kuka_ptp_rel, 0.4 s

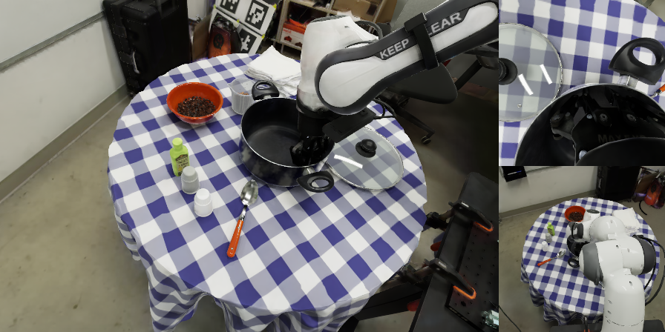R joints 0 37 6 -107 8 126 9, 549 85 48, -32 15 -94, 17 98 10, 38. Camera 456 516 573, 32 -50 -80, -75 -65 11

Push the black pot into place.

PTP_REL {A1 0.08, A2 -0.28, A3 0.01, A4 -0.43, A5 0.03, A6 0.16, A7 0.03}
GRIP(37.8)
